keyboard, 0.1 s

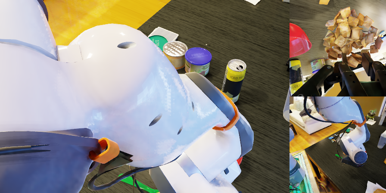R 70 738 505, -17 61 78, -96 -26 -1, 30. Camera 862, 0 73 69, 100 0 0

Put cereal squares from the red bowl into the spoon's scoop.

> d12 r4 w6 k2 q2 l2 x30
